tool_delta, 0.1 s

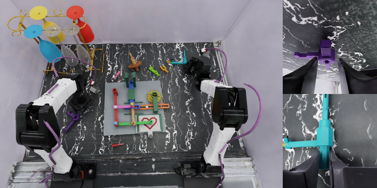R 290 815 516, -12 47 87, 93 37 -8, 16. L -321 800 212, -13 98 -17, 85 2 -53, 36. Camera 839, 1 93 37, 100 -1 0

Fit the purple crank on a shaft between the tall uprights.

R500500500500500500484 L507497510500500500501
